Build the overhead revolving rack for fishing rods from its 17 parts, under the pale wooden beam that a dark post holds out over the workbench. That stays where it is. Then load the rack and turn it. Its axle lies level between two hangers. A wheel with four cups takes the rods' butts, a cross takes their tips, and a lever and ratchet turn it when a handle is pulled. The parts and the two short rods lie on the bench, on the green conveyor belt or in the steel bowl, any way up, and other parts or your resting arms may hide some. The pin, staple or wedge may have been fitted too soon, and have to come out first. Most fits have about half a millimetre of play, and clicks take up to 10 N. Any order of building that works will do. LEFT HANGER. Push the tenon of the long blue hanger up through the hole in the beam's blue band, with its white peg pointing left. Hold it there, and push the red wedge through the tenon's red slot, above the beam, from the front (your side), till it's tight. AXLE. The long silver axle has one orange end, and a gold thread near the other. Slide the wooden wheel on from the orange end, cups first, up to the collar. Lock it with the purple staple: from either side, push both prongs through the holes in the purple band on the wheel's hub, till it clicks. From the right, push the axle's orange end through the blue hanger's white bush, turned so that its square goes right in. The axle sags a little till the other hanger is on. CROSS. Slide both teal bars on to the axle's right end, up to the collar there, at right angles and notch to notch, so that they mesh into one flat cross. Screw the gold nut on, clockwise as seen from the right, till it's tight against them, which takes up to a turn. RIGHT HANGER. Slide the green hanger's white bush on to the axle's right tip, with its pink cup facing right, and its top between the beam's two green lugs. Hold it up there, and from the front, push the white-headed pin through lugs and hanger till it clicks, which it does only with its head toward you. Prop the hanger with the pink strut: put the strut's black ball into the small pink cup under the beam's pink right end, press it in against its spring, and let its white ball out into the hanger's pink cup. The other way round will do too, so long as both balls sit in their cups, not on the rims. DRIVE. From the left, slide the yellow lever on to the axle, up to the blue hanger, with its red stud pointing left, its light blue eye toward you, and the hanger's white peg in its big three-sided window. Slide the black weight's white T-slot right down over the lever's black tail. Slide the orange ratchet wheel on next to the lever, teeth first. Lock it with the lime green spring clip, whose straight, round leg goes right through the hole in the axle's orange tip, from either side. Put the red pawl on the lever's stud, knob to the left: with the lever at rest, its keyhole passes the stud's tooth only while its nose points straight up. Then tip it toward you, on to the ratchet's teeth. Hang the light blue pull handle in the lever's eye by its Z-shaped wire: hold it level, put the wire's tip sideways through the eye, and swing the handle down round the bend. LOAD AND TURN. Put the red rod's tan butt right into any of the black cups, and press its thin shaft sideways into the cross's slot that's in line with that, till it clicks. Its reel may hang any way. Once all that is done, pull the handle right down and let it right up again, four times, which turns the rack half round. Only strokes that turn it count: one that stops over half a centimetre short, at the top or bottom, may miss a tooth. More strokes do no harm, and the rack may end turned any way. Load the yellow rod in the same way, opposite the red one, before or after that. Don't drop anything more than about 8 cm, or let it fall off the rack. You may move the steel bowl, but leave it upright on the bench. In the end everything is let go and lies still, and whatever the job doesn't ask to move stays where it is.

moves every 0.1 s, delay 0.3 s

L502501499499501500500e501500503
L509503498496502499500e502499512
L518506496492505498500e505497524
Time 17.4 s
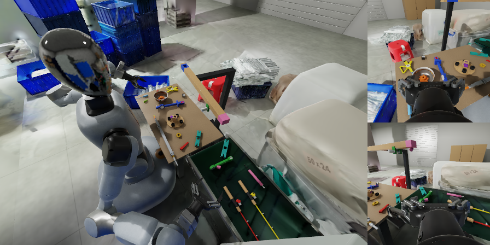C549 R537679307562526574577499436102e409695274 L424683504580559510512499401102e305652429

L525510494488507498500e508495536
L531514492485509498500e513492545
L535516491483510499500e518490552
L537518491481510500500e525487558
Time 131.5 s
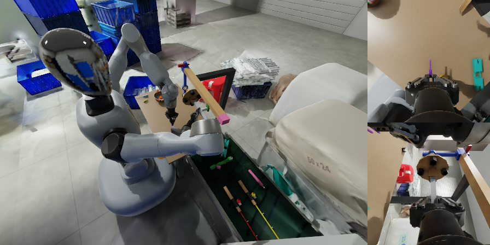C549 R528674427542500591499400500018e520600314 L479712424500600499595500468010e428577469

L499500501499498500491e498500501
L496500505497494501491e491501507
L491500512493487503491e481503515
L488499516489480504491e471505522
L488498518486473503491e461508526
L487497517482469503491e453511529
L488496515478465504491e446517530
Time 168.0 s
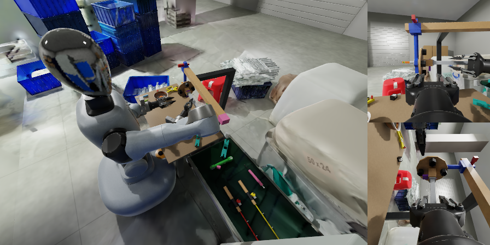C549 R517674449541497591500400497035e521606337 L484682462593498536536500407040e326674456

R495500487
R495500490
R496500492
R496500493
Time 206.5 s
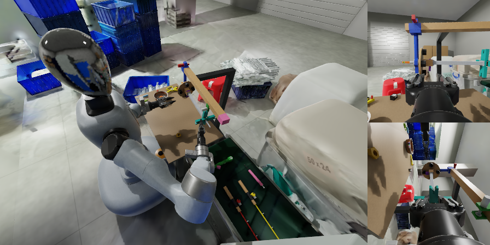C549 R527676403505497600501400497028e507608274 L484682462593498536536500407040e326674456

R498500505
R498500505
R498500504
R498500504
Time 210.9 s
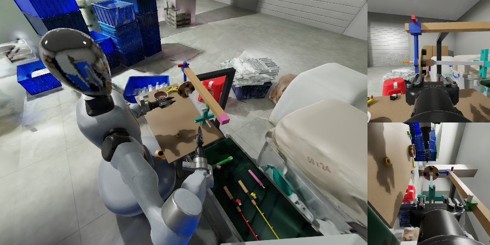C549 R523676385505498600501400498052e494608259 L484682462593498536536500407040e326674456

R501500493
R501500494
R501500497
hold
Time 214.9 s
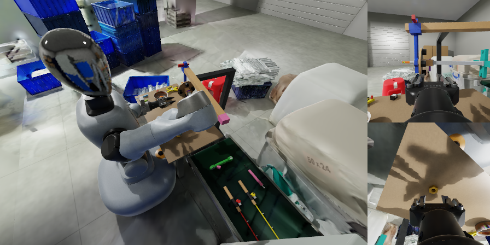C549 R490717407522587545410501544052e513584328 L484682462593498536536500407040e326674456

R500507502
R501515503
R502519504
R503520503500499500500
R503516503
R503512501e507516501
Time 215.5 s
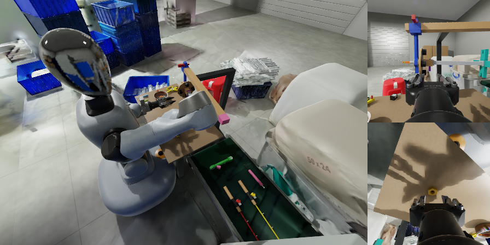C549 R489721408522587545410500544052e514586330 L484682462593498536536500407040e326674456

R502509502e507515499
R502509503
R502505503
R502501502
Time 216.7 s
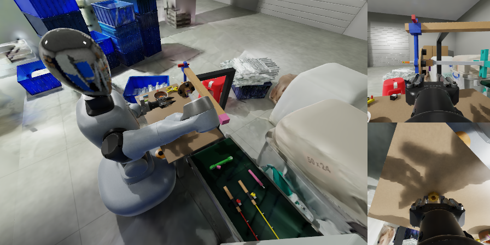C549 R491729409522587545410500543034e517593333 L484682462593498536536500407040e326674456

R497475495
R495463490e490476468
R497472495e493484476
R500489500
hold
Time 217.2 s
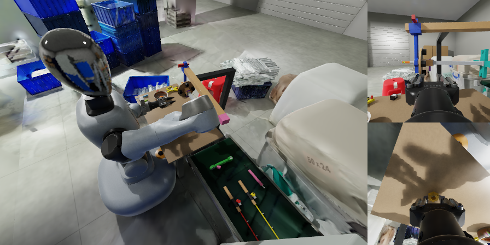C549 R490723408521587544410500543034e516590330 L484682462593498536536500407040e326674456

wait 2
R506498494506501504490
R511495490512501509490
R518495482513503511490
R521495480513504511490
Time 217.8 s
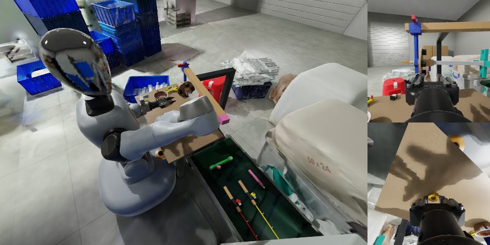C549 R489717408520586547409499542034e514587322 L484682462593498536536500407040e326674456

R523494480513505511490
R526492481514505512490
R526491483513505512490
R528491483513506512490
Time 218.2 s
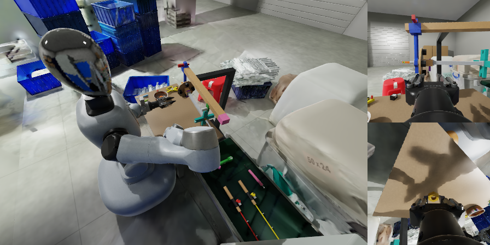C549 R494714403508577563412476541034e512592295 L484682462593498536536500407040e326674456

R527489484513505512490
R527489483512505512490
R528487484512505512490
R527487485512505513490
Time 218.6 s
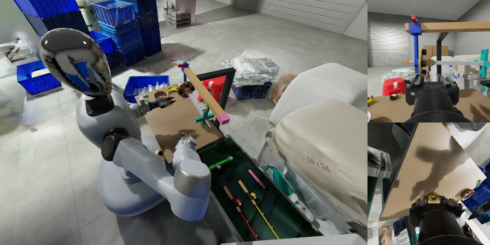C549 R502710397498564577420452537034e503599273 L484682462593498536536500407040e326674456

R528488485512505513490
R528488484511505513490
R527489484511506514490
R526488485511506514490
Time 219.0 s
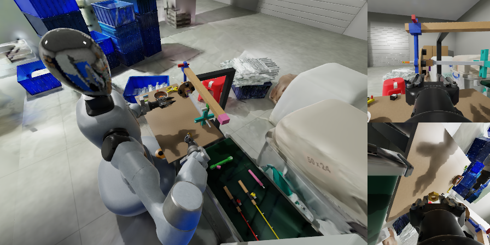C549 R511703392491548587433432530034e496607261 L484682462593498536536500407040e326674456

R525488486511506513490
R526488487511506513490
R525488488510506513490
R525488489510507513490
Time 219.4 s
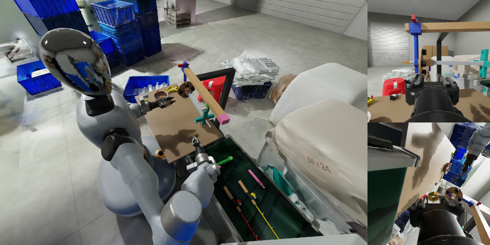C549 R520696386489530595451415521034e495612258 L484682462593498536536500407040e326674456

R524485492511508512490
R523486494510508512490
R522483498510509512490
R521481501510510511490
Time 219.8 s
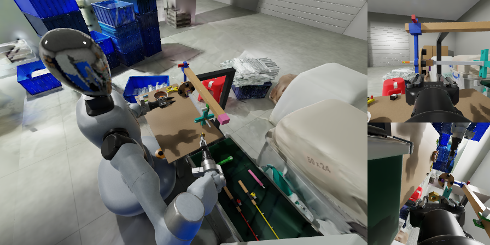C549 R530689383495512599470405510034e496615259 L484682462593498536536500407040e326674456

R518480506509510510490
R516480510508510510490
R507488508504506505490
R499496503
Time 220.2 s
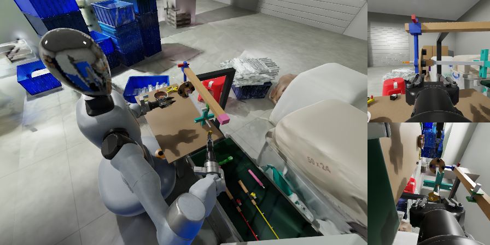C549 R540681382508498600487401499034e497617259 L484682462593498536536500407040e326674456

hold
hold
hold
hold
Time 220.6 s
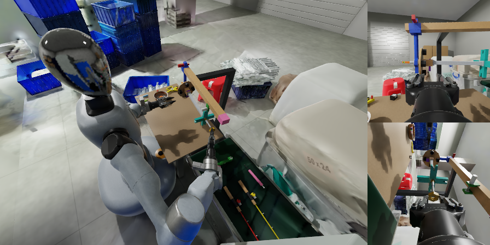C549 R543677385516493599493400494034e496618258 L484682462593498536536500407040e327674456

L502498498501501500500e501502500
L507492492505503499500e504503502
L513484485511506498500e508505505
L518481477516509498500e511506508
L521479472521512498500e514506512
L522480467525513498500e516506514
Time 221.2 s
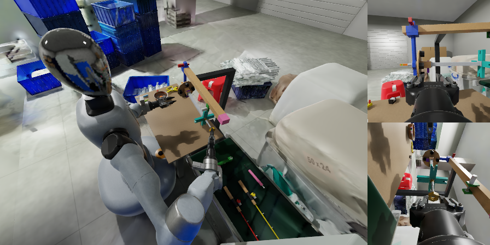C549 R543677385516493599493400494034e496618258 L485679460594495533533505406040e328675457

L522483465528513499500e519506516
L522488463531512500500e521506517
L522493466533511500500e523505518
L521501470534510502500e523503518
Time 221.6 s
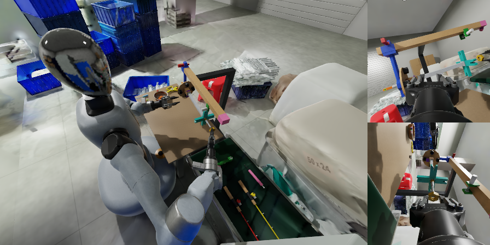C549 R543677384516493599493400494034e496618258 L494671447598485512517535408040e333678461

L520506479534507502500e523501518
L519508488534505502500e522499518
L519511496533503502500e521498517
L518510504530500502500e519497516
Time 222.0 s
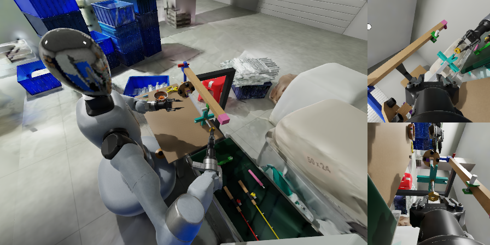C549 R543677384516493599493400494034e496618258 L503669432598486489503575434040e342679468

L517509509527498502500e517496514
L514506512524498501500e515496512
L512504514519498501500e511496510
L509503513513497501500e509496507
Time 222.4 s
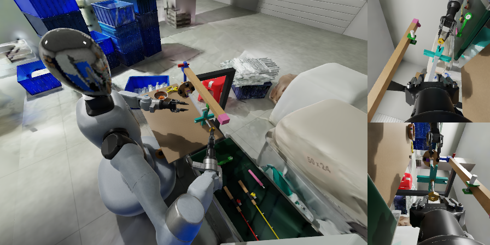C549 R543677384516493599493400494034e496618258 L510673431598497482499597476040e350678475

L506500508508498500500e506498504
L502501502503500500500e502499502
hold
hold
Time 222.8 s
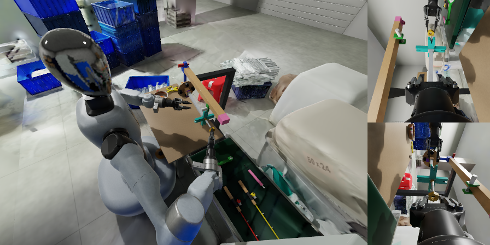C549 R543677384516493599493400494034e496618258 L514674435599502486498600500040e354677478

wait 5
L506500500
L510500499
L512499498
L509499498
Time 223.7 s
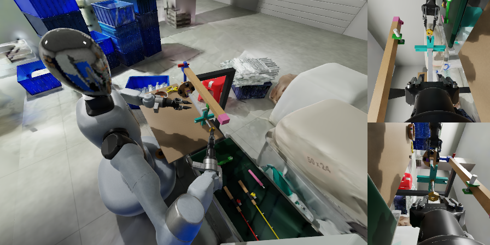C549 R543677384516493599493400494034e496618258 L515675436599502486498600502040e355677479

L508499499
L509500499
L509500499
L508500499
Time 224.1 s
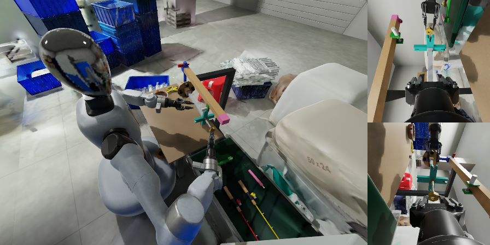C549 R543677384516493599493400494034e496618258 L519675435599502486498600502040e359680478

L507499499
L505499499
L505499498
L505500498
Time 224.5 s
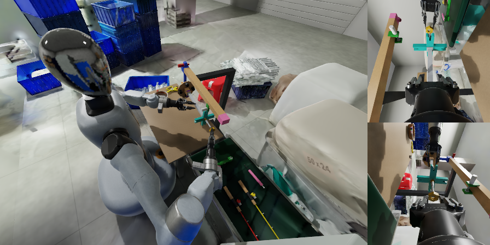C549 R543677384516493599493400494034e496618258 L522675435599502486498600502040e362683477

L506499499
L506499499
L505499499
L505500498
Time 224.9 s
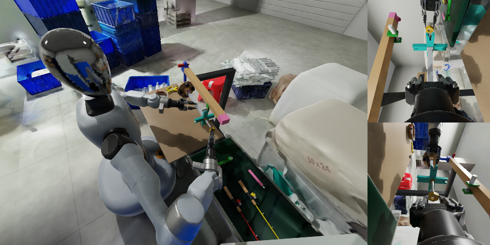C549 R543677384516493599493400494034e496618258 L523675435599502486498600502040e364684477

L504500499
L502499499500499500460
L501499499500499500460
L500498498500500500472
